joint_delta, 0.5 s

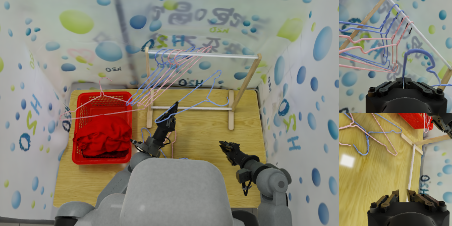R joints 82 -62 -123 133 -37 21 -61, 355 -227 197, 60 43 -68, 66 21 72, 20. L joints 68 -75 2 -99 -40 -19 4, 498 -33 272, 87 -42 24, -48 -68 55, 5. Camera 12 -29 1352, 38 2 -93, 5 -100 0

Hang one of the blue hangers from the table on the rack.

R500500500500500500500501 L502491488488284520521495
